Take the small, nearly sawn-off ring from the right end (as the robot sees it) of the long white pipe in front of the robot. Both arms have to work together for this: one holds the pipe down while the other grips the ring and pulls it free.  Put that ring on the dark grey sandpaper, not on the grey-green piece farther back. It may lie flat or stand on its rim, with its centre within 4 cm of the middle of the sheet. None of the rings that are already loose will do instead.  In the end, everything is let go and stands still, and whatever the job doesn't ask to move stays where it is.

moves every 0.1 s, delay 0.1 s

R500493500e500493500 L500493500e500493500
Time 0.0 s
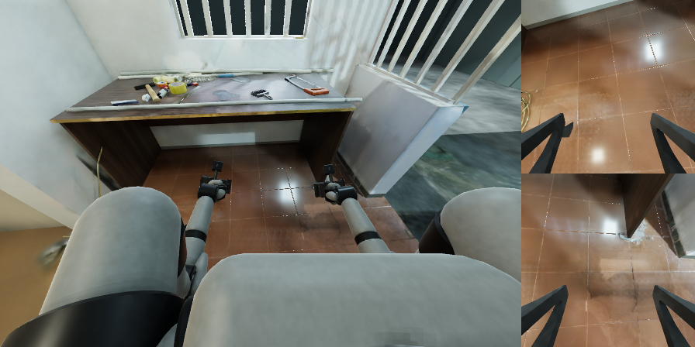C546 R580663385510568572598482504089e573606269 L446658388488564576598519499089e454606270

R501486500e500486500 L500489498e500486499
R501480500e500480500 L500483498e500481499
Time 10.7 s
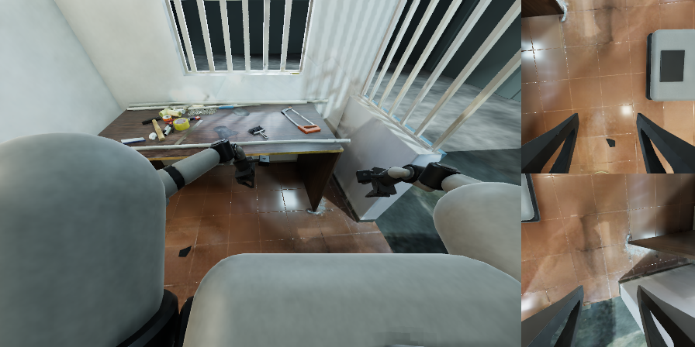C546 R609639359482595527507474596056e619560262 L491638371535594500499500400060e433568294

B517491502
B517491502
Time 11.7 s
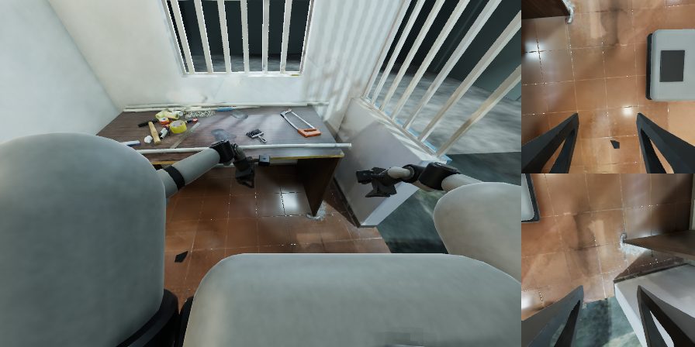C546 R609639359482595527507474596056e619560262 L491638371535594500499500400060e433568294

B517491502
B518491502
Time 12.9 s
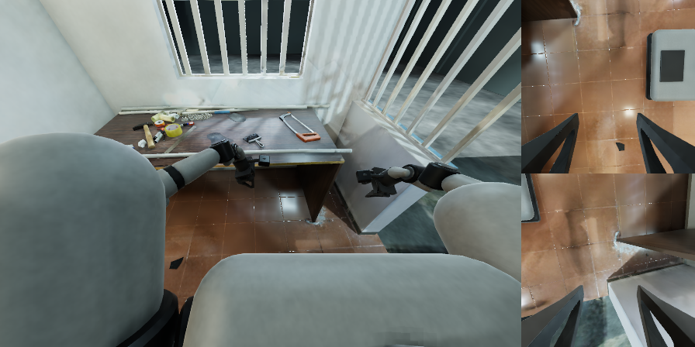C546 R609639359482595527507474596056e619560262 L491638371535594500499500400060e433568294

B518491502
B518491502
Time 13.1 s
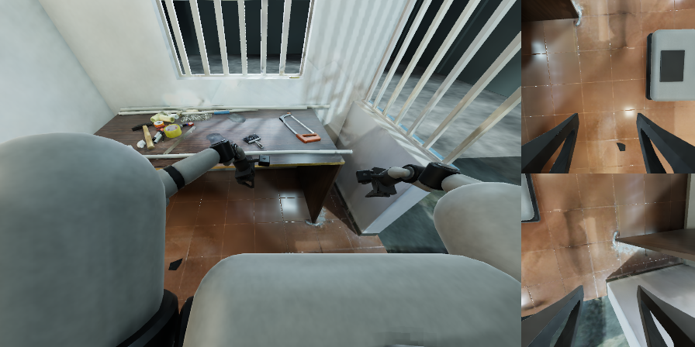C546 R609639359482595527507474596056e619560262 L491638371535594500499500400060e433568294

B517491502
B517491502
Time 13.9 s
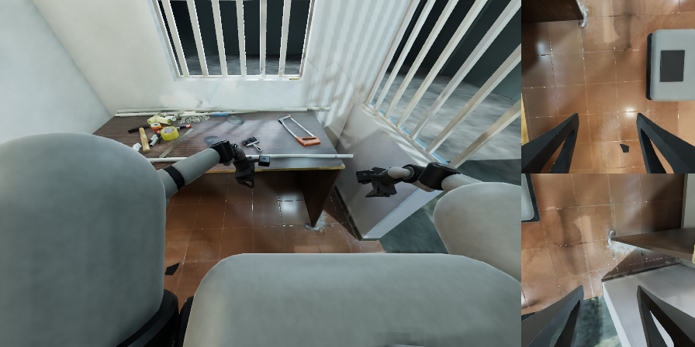C546 R609639359482595527507474596056e619560262 L491638371535594500499500400060e433568294

B517491502
B517491502
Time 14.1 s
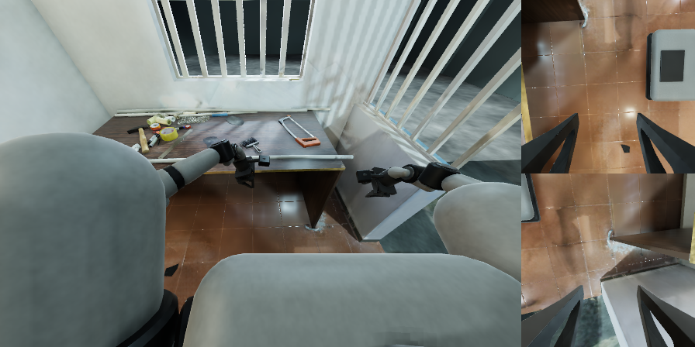C546 R609639359482595527507474596056e619560262 L491638371535594500499500400060e433568294

B518491502
B518491502
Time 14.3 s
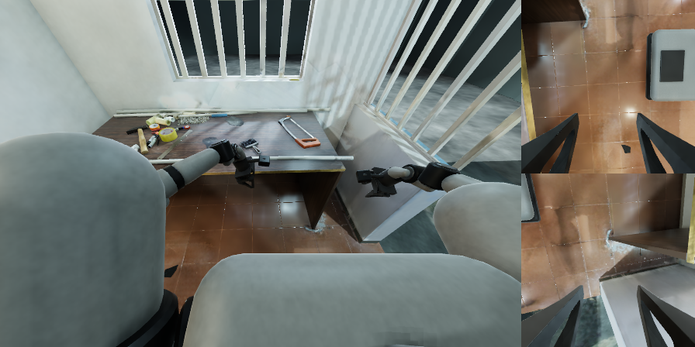C546 R609639359482595527507474596056e619560262 L491638371535594500499500400060e433568294

B518491502
B518490501
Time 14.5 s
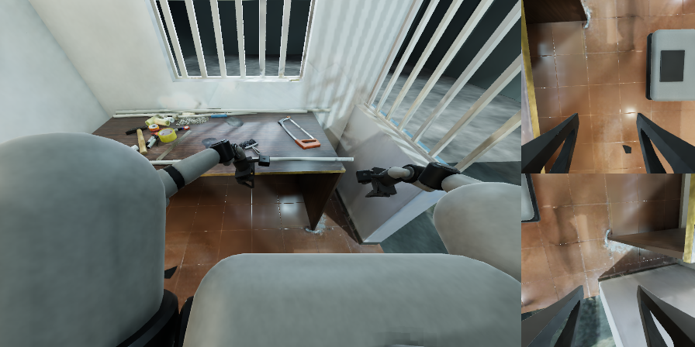C546 R609639359482595527507474596056e619560262 L491638371535594500499500400060e433568294

B517490501
B517491502
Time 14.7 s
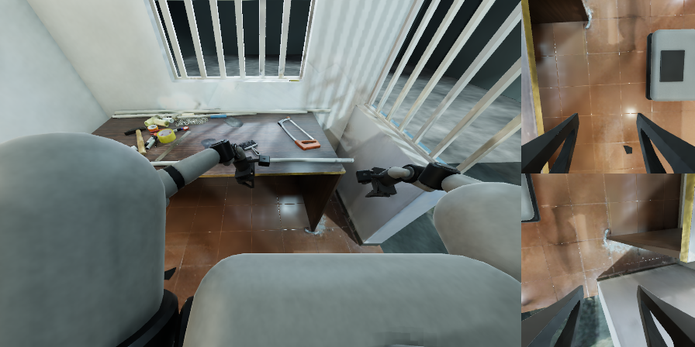C546 R609639359482595527507474596056e619560262 L491638371535594500499500400060e433568294

B517491502
B518491502
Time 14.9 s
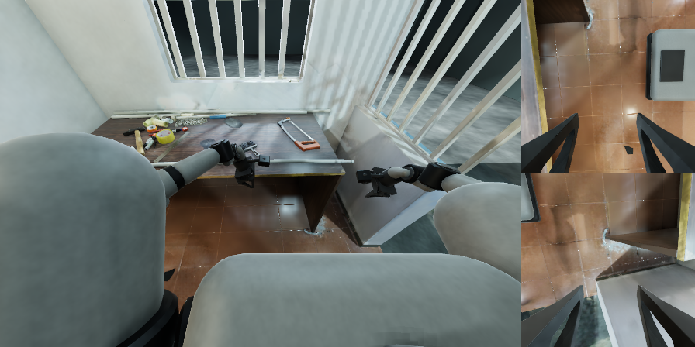C546 R609639359482595527507474596056e619560262 L491638371535594500499500400060e433568294

B518491502
B518491502
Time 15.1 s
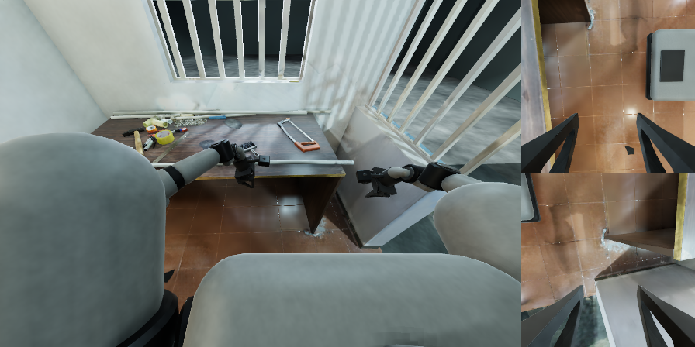C546 R609639359482595527507474596056e619560262 L491638371535594500499500400060e433568294

B518491502
B517491502
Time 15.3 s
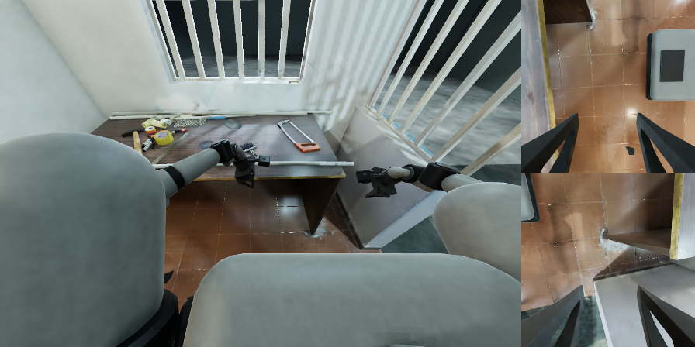C546 R609639359482595527507474596056e619560262 L491638371535594500499500400060e433568294

B517491502
B517491501
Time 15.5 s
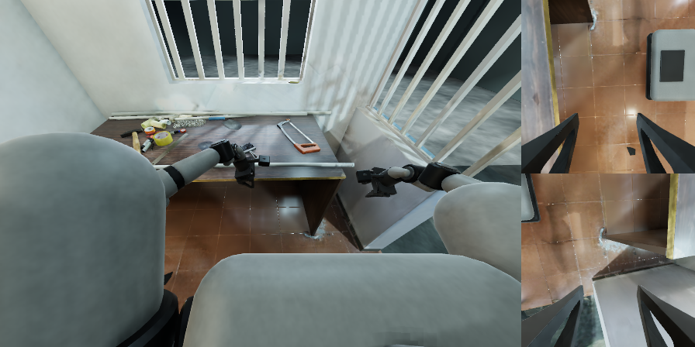C546 R609639359482595527507474596056e619560262 L491638371535594500499500400060e433568294

B518491501
B518491502
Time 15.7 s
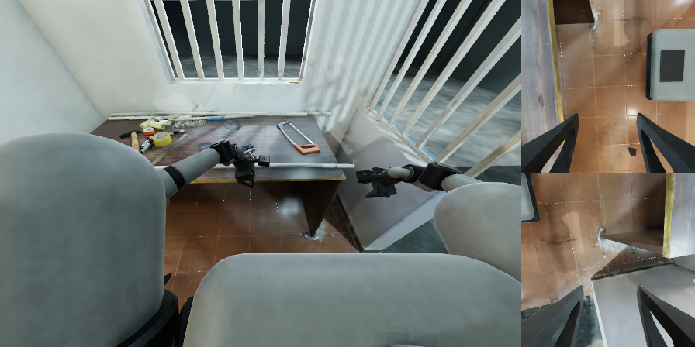C546 R609639359482595527507474596056e619560262 L491638371535594500499500400060e433568294

B518491502
B518491502
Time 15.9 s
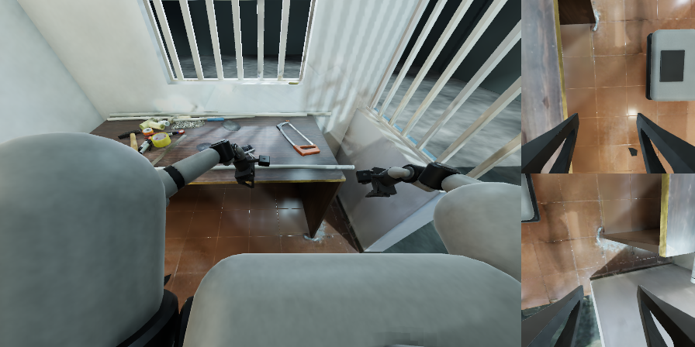C546 R609639359482595527507474596056e619560262 L491638371535594500499500400060e433568294

B517491502
B517491502
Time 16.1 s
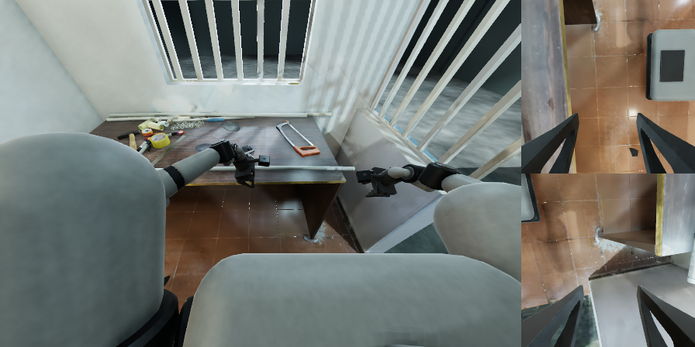C546 R609639359482595527507474596056e619560262 L491638371535594500499500400060e433568294

B517491502
B518491502
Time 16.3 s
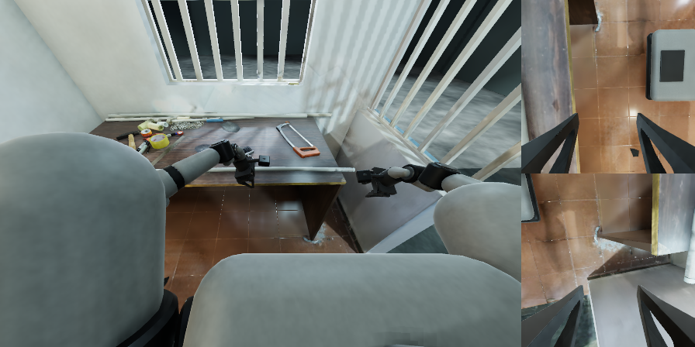C546 R609639359482595527507474596056e619560262 L491638371535594500499500400060e433568294

B518491502
B518491501
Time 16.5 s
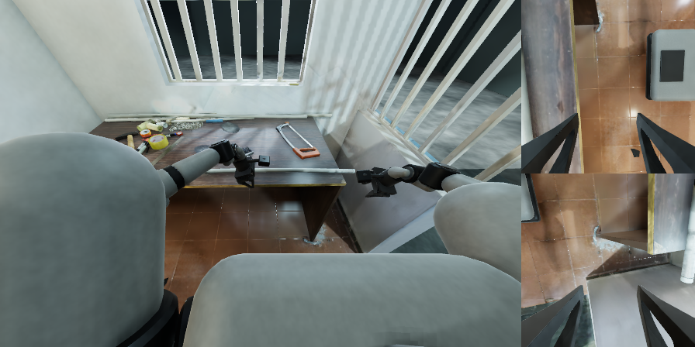C546 R609639359482595527507474596056e619560262 L491638371535594500499500400060e433568294

B518490501
B517490502
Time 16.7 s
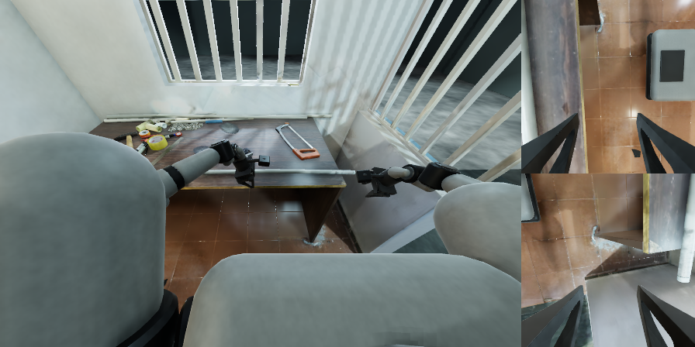C546 R609639359482595527507474596056e619560262 L491638371535594500499500400060e433568294

B517490502
B517491502
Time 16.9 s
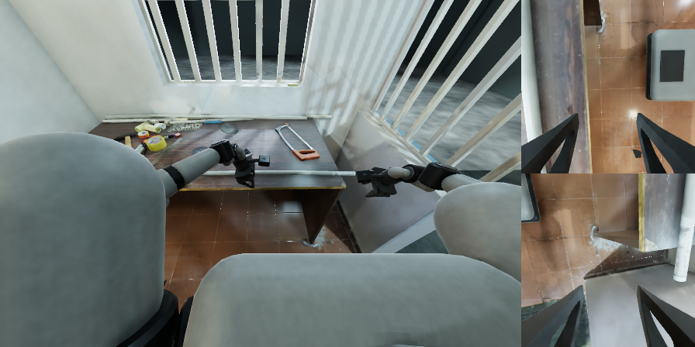C546 R609639359482595527507474596056e619560262 L491638371535594500499500400060e433568294

B518491502
B518491502
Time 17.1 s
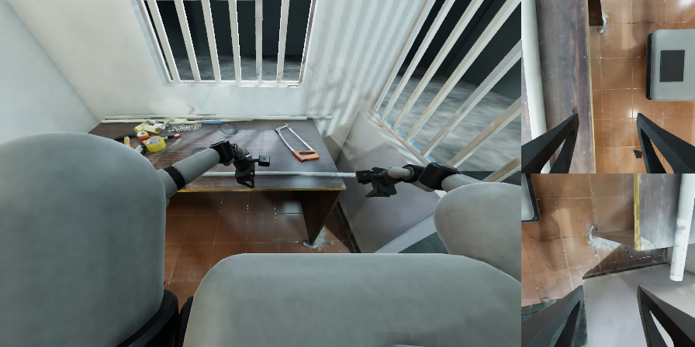C546 R609639359482595527507474596056e619560262 L491638371535594500499500400060e433568294

B518491502
B518491502
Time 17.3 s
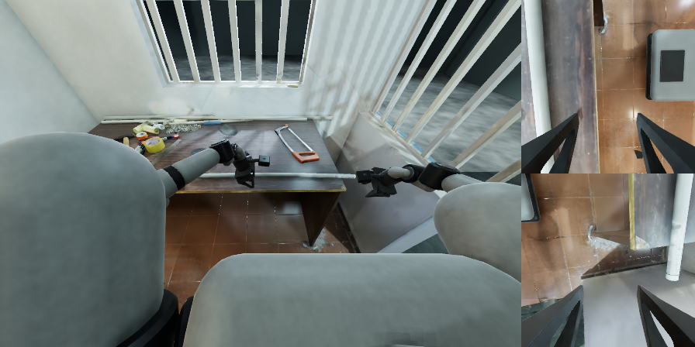C546 R609639359482595527507474596056e619560262 L491638371535594500499500400060e433568294

B517491501
B517491501
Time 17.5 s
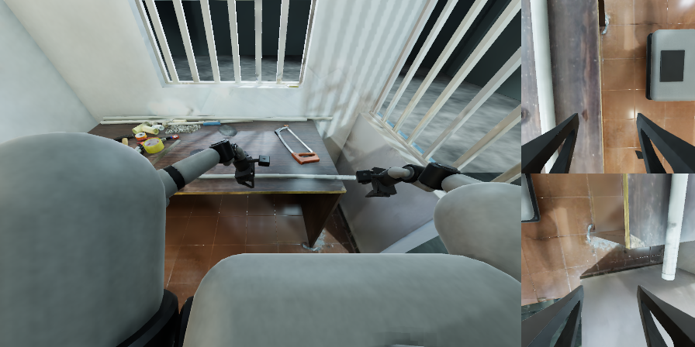C546 R609639359482595527507474596056e619560262 L491638371535594500499500400060e433568294

B517491502
B518491502
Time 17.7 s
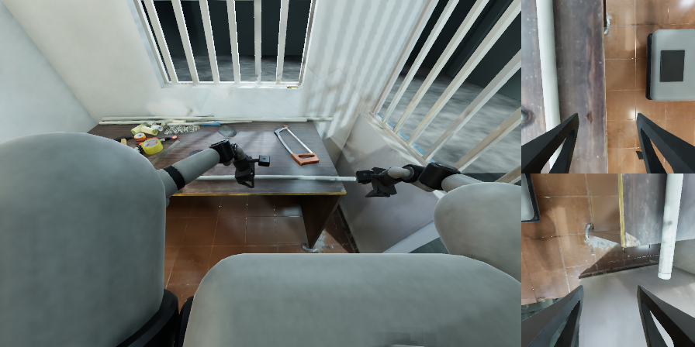C546 R609639359482595527507474596056e619560262 L491638371535594500499500400060e433568294

B518491502
B518491502
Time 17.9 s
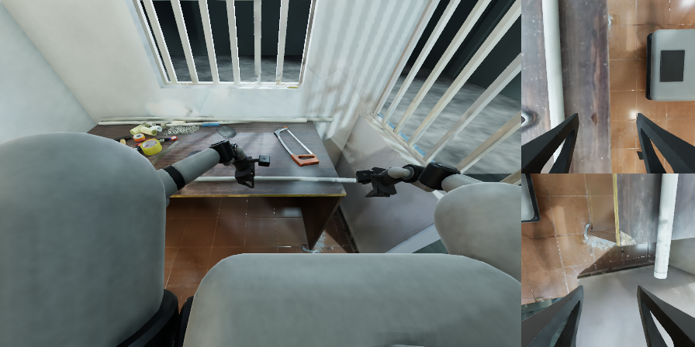C546 R609639359482595527507474596056e619560262 L491638371535594500499500400060e433568294

B518491502
B517491502
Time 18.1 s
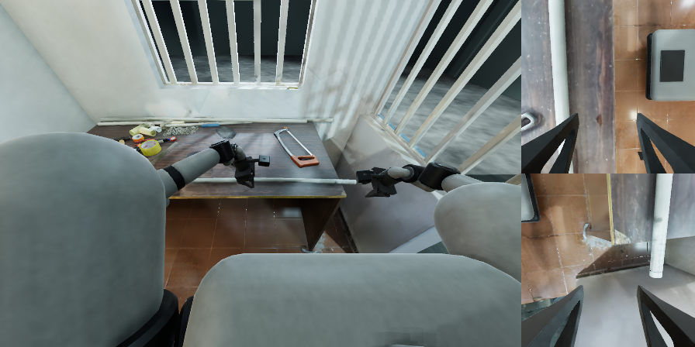C546 R609639359482595527507474596056e619560262 L491638371535594500499500400060e433568294

B517491502
B517491502
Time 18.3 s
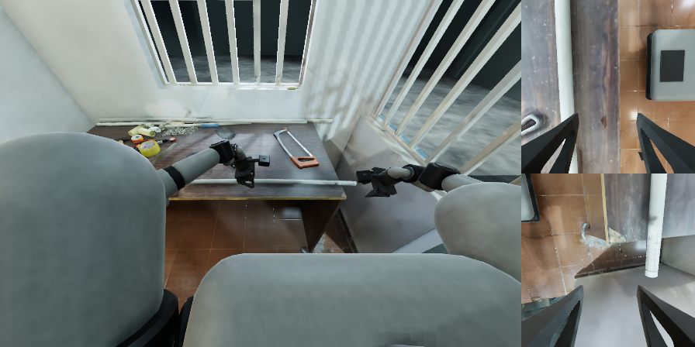C546 R609639359482595527507474596056e619560262 L491638371535594500499500400060e433568294

B517491501
B518491501
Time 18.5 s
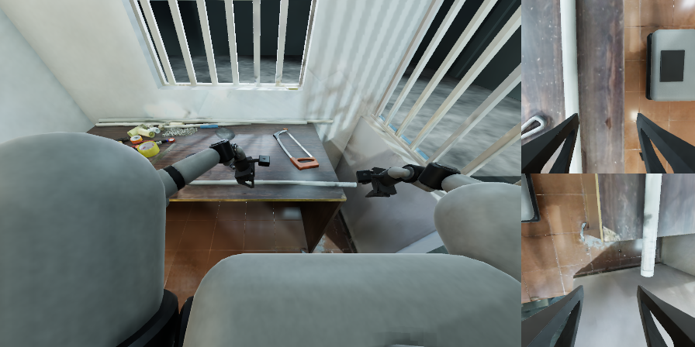C546 R609639359482595527507474596056e619560262 L491638371535594500499500400060e433568294

B518491502
B518491502
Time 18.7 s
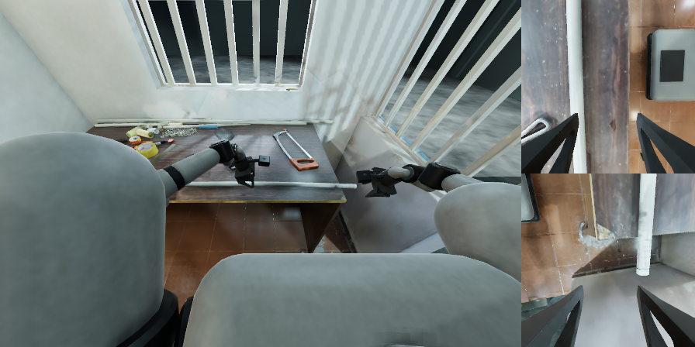C546 R609639359482595527507474596056e619560262 L491638371535594500499500400060e433568294

B518491502
B517491502
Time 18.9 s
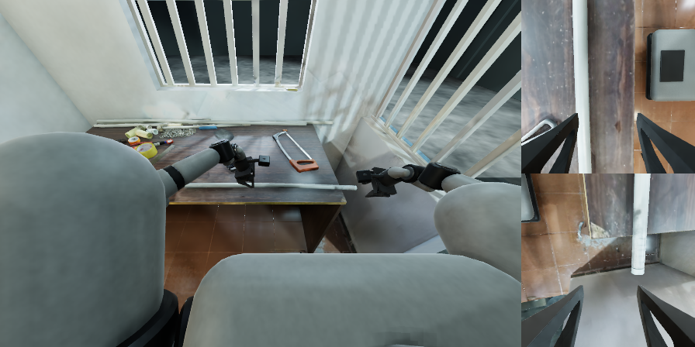C546 R609639359482595527507474596056e619560262 L491638371535594500499500400060e433568294

B517491502
B513493501
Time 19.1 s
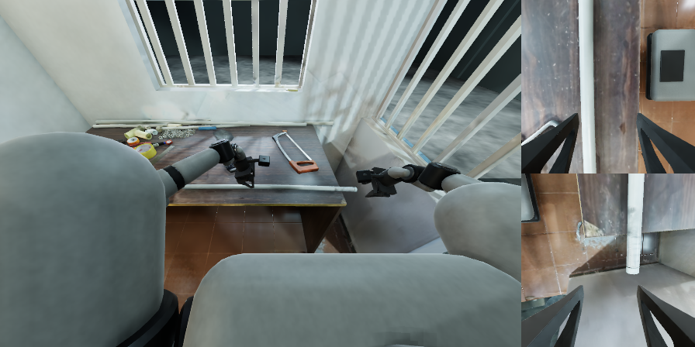C546 R609639359482595527507474596056e619560262 L491638371535594500499500400060e433568294

B509495501
B505497501
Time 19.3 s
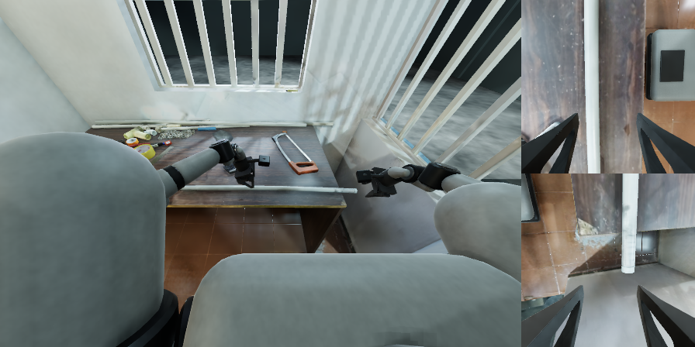C546 R609639359482595527507474596056e619560262 L491638371535594500499500400060e433568294

hold
hold
